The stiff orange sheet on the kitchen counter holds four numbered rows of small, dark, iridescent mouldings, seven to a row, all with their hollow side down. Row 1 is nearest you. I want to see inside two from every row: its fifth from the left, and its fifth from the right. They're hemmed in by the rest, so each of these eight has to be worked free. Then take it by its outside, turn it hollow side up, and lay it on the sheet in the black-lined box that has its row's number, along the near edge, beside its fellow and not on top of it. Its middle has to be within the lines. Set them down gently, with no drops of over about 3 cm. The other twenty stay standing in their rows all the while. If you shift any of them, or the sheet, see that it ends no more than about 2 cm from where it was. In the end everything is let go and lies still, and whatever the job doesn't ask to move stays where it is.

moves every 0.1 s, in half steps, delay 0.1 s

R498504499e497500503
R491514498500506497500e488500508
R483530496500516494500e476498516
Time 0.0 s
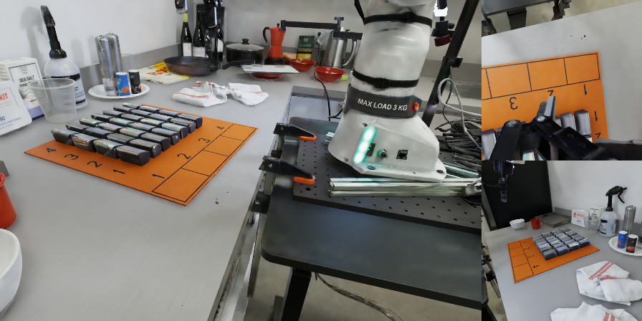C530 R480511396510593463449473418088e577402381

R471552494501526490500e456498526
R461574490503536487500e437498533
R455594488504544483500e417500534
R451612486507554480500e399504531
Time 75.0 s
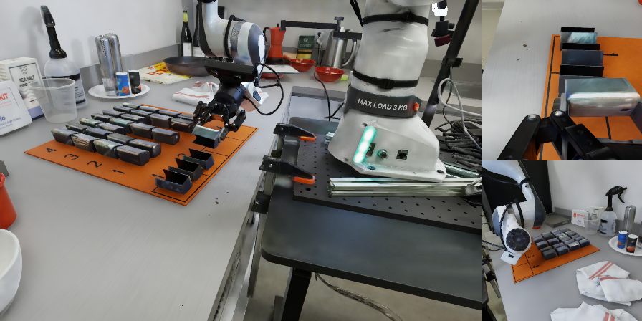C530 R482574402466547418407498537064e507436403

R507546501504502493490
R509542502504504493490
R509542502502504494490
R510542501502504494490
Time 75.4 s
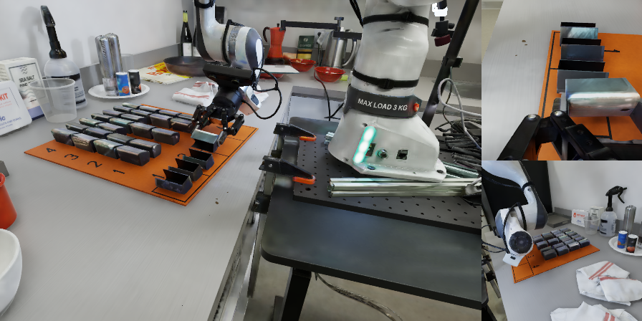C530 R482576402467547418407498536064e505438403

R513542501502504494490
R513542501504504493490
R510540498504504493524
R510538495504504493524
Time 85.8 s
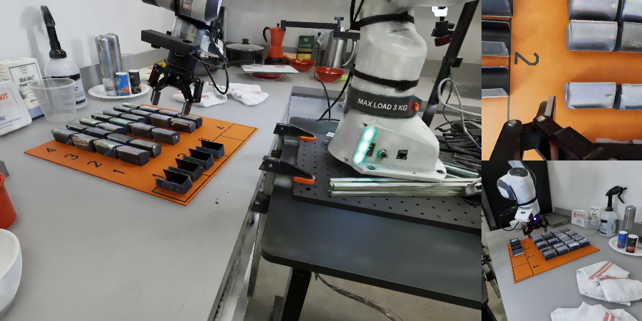C530 R454566420474594477409484538087e521418377

R423516576544506486500
R420514579547506485500
R422512581546508487500
R419510581547508485500
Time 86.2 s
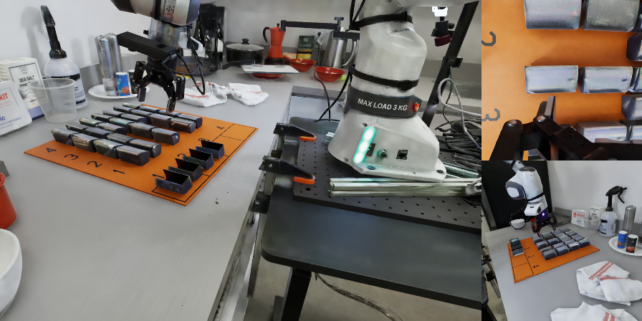C530 R443567428478597494409482538087e514424370

R416510581549508487500
R420508576547508488500
R424512572553508488500
R430514569557510486500
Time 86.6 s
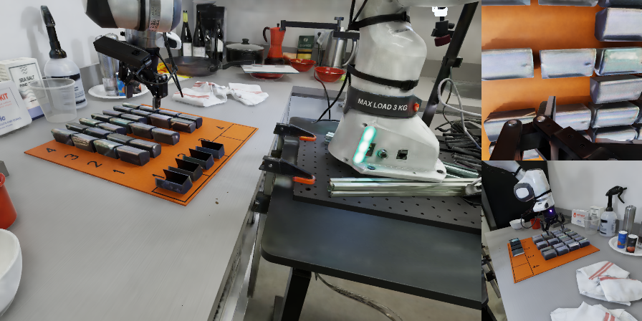C530 R433567436484598513410480538087e507435362

R446530556556510488500
R460540542549508489500
R474544533541504493500
R481532531534502495500
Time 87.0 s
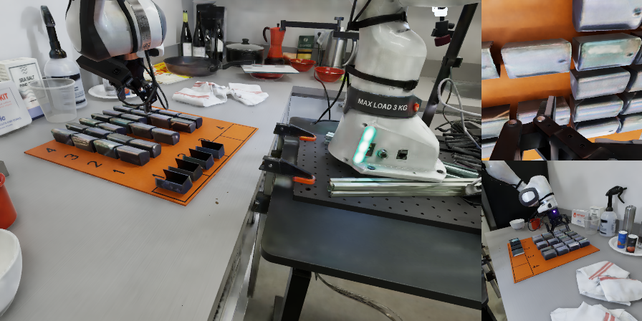C530 R427572440491594532411478539087e501449351

R484522531524500497500
R483512525517500499500
R483506520511498499500
R483504517509498502500
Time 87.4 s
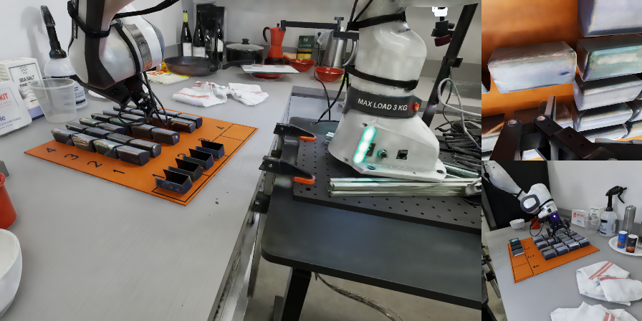C530 R427578442493591541411476538087e499458347

R483506514507498501500
R484510512506498502500
R484512512506498502500
R485510511506498502500
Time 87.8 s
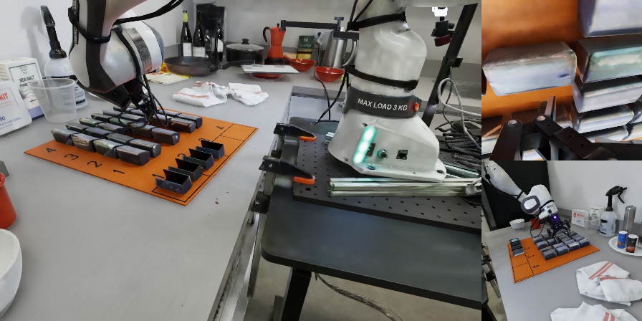C530 R427579443494591542411476538087e499460346

R484506510506498502500
R482502508
R483500507
R483500507
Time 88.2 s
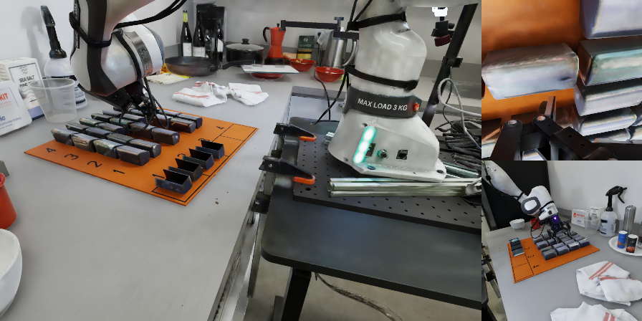C530 R427580443494591542411476538087e498461347

R485500508
R486500507
R492500506
R496500505
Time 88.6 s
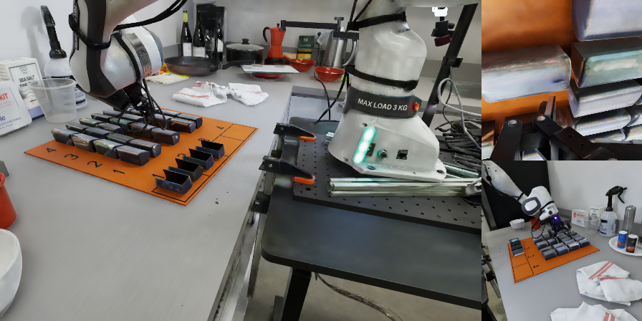C530 R425580444492590543411475537087e498462347

hold
hold
hold
hold
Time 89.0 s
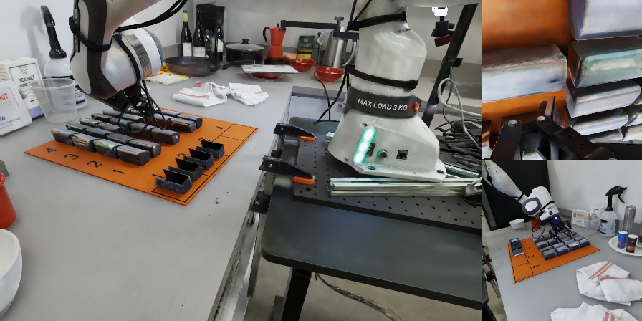C530 R425581444492589544411474537087e498462347

R500502497500500500486
R497506497500498500486
R498510496500498500489
R500512497
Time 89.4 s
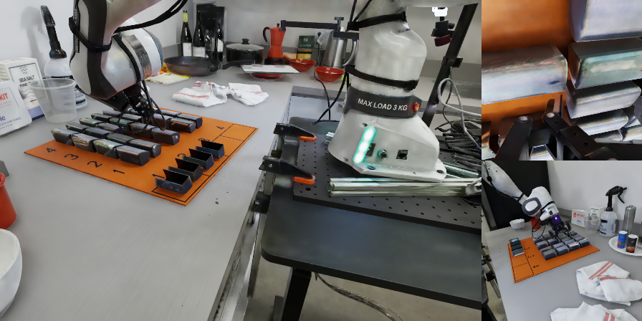C530 R425581444492589544410474536074e498462347

R504510498
R508506499
R514502496
R522500493
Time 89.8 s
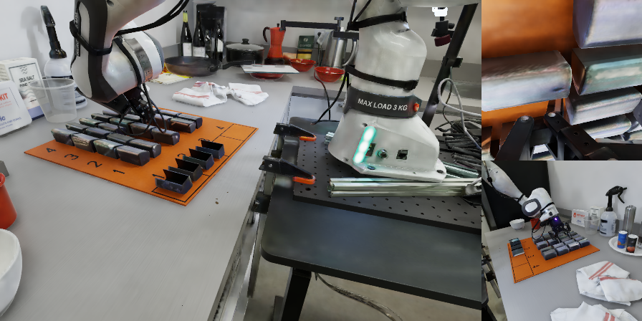C530 R425582444492589544410474536074e498463347

R529500491
R535498488
R533496486
R526494485492500491500
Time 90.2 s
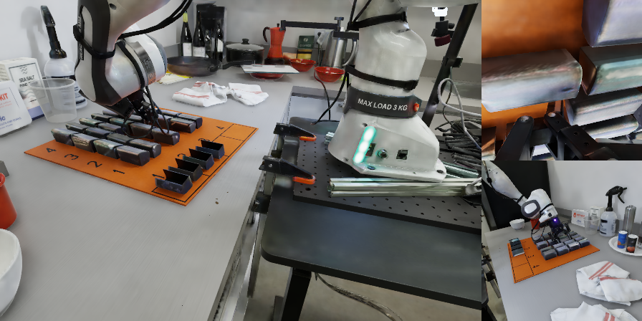C530 R427583444492589545410474536074e498463347

R519492485489500482500
R515492486484500473507
R509490489482502469507
R505486494482502469505
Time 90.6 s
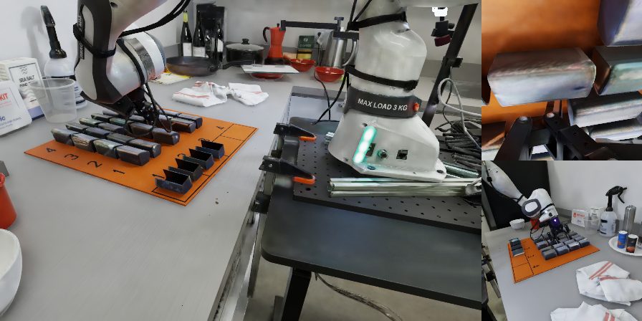C530 R429584443499591542408482536078e498463347

R503484497484502470500
R503486500488502477500
R501488498493502483500
R507492495495502490471
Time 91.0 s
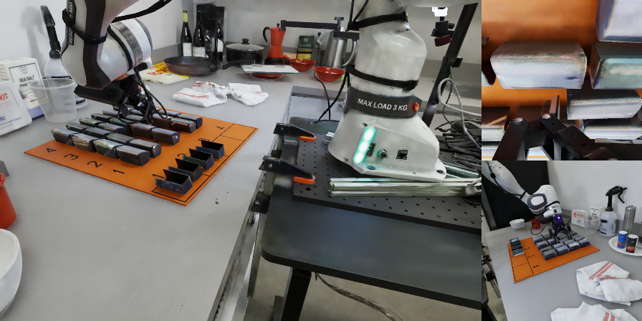C530 R428582443510593536407496536081e496462350

R511496494497502492471
R512498492498502493474
R511498494498502493483
R511498494498502493487
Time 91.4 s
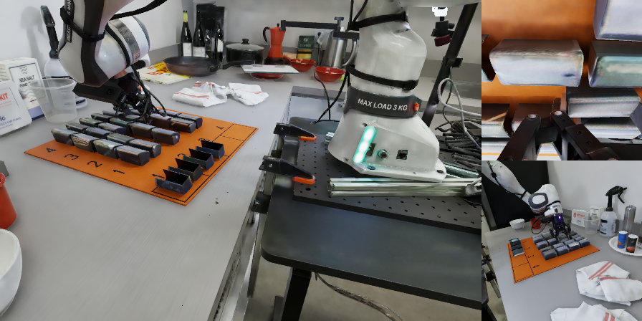C530 R428582443512593536407498536064e496462351

R511498494498502493487
R511498494497504495487
R510498495
R507498495
